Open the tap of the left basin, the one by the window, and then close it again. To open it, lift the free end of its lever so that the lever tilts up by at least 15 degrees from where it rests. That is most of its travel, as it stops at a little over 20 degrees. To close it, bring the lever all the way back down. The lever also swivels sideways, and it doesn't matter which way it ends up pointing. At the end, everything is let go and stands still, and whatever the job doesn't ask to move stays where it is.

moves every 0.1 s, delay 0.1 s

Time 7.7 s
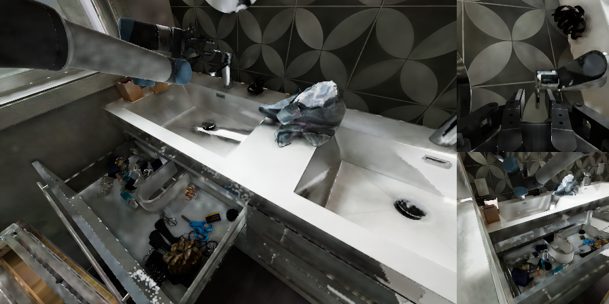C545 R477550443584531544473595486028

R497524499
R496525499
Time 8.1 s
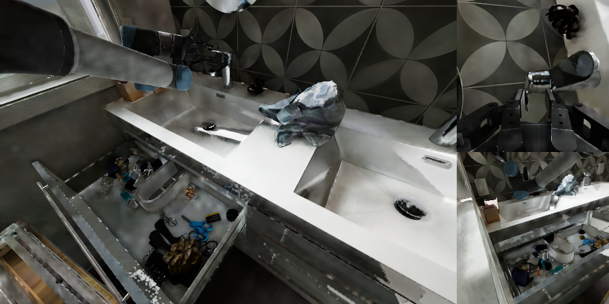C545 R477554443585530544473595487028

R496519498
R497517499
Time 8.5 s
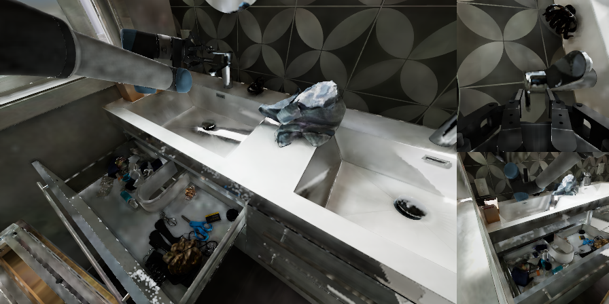C545 R476555443585530544473596487028

R497515499
R498511499
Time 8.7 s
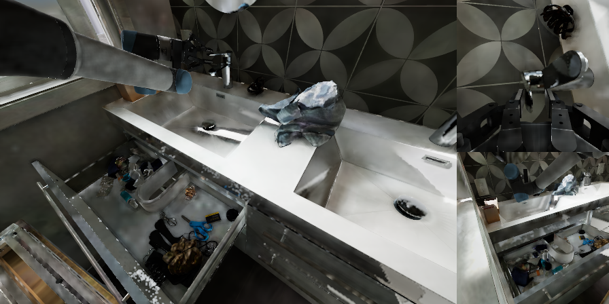C545 R476557443585530544473595486028

R499506499
R499505500
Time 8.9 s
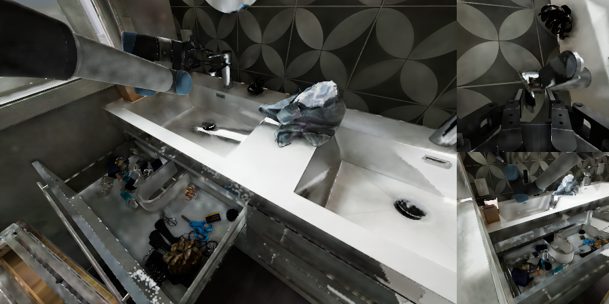C545 R476558442584531544473595486028

R499503500
R499503499
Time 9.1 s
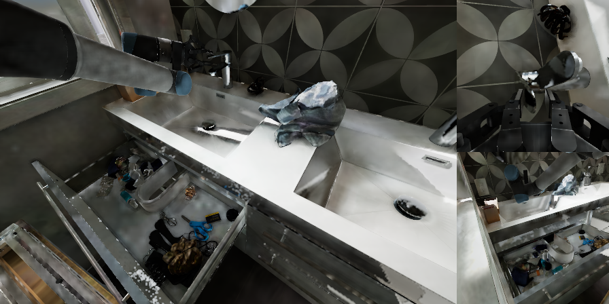C545 R475558442584531544473595486028

R497502498
R495500498
R491497496
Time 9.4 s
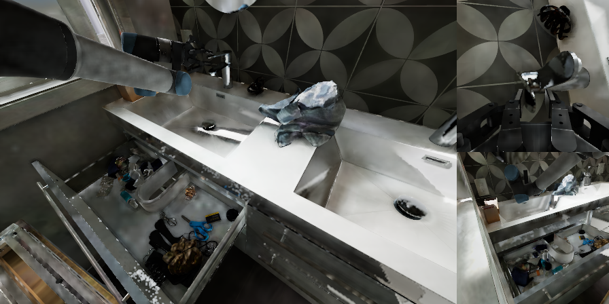C545 R475558442584531544473595486028

R488495495
R486492494
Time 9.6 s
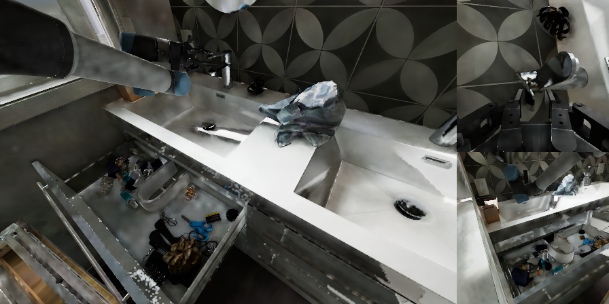C545 R474558441584531544473595485028

R487490495
R491490496
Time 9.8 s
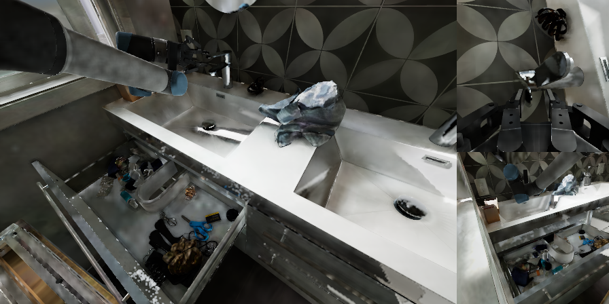C545 R471558440584532544472595485028

R491488496501500500517
R489486496501500500517
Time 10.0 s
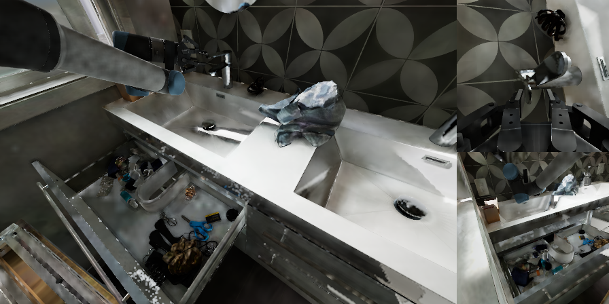C545 R470558439584532543472595484029

R488482495501500499540
R489481495501500499540
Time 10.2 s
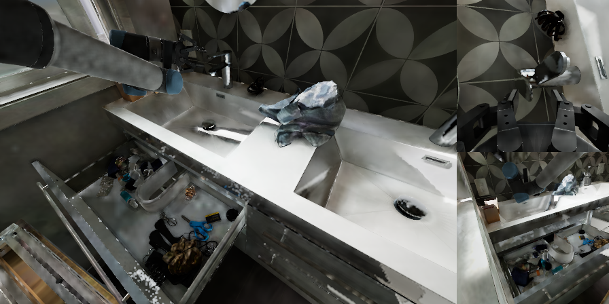C545 R468557438584532543472595484045

R491480496501500499538
R492479497501500500525
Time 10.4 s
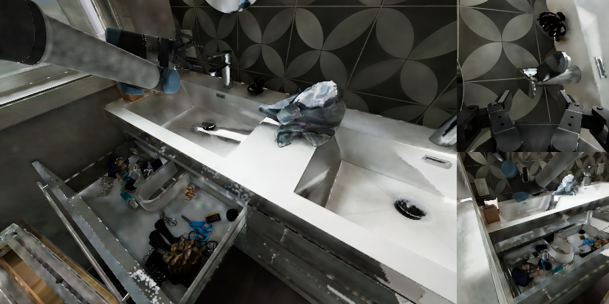C545 R466555437584532543472595484066

R494480498501500500512
R496481498
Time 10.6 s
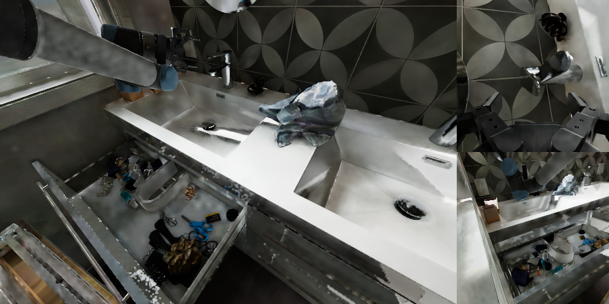C545 R465552437584532543472595484085

R498486499
R499490500
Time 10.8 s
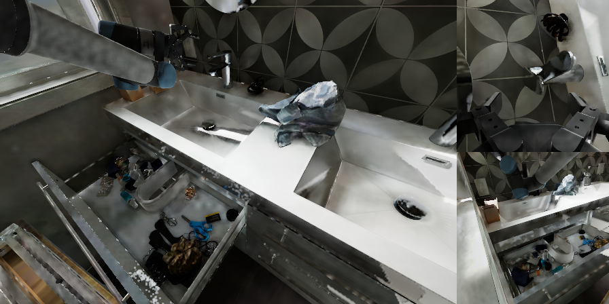C545 R464550437584532543472595484085

R499492500
R499492500
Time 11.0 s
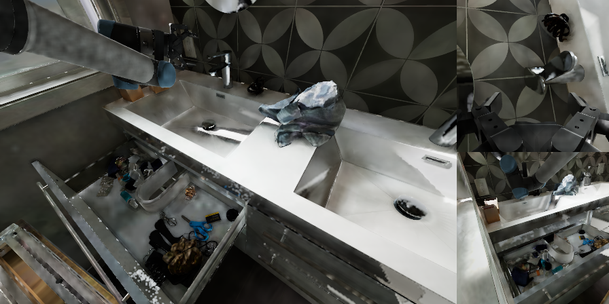C545 R464550436584532543472595484085

R499492500
R499493500
R500494500
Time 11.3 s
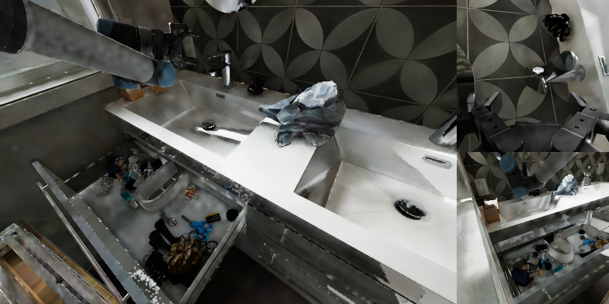C545 R464549436584532544472595485085

R500496500
R500497500
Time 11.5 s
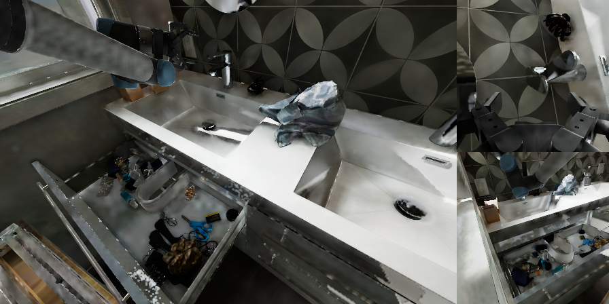C545 R464549436584532544472595485085

hold
hold
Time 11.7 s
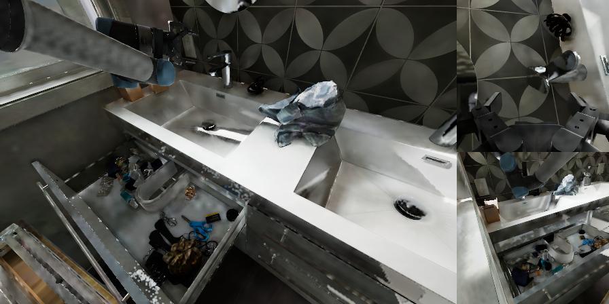C545 R464548436584531544472595485085

hold
hold
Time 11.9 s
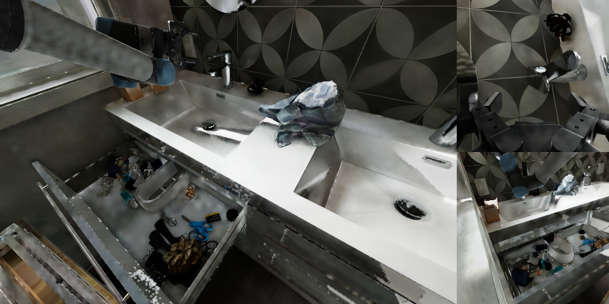C545 R464548436584531544472595485085

hold
hold
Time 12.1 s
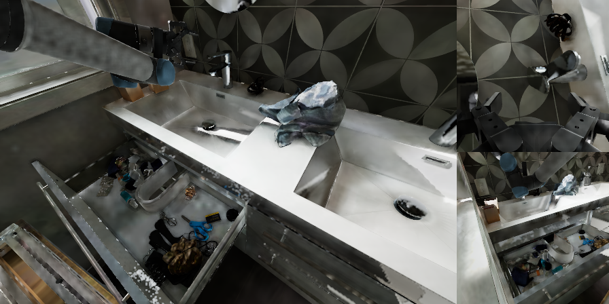C545 R464548436584531544472595485085

hold
hold
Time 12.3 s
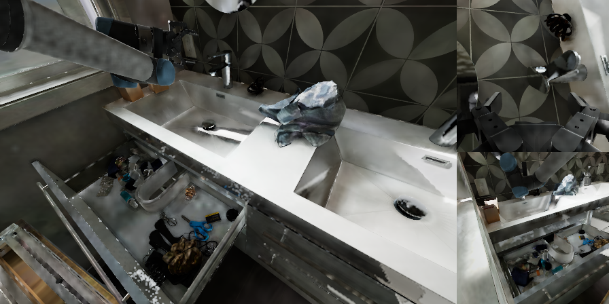C545 R464548436584531544472595485085

hold
hold
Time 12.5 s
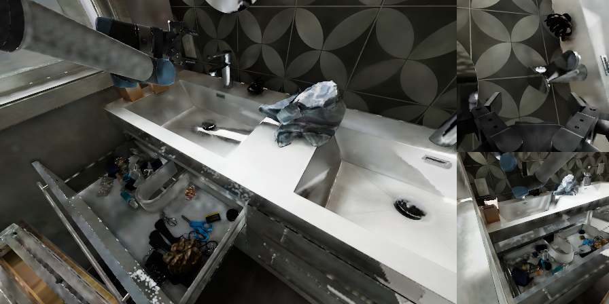C545 R464548436584531544472595485085

hold
hold
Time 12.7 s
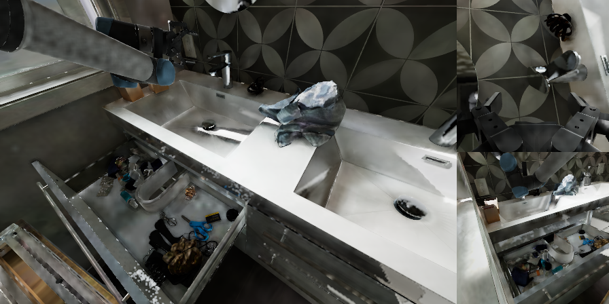C545 R464548436584531544472595485085

hold
hold
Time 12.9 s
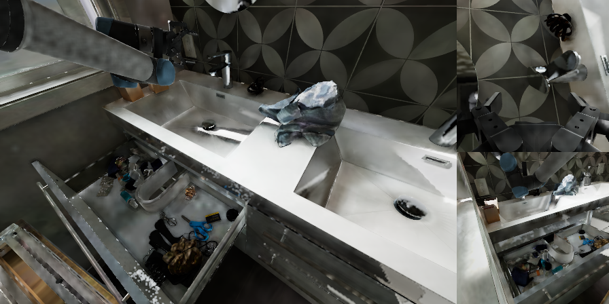C545 R464548436584531544472595485085

done
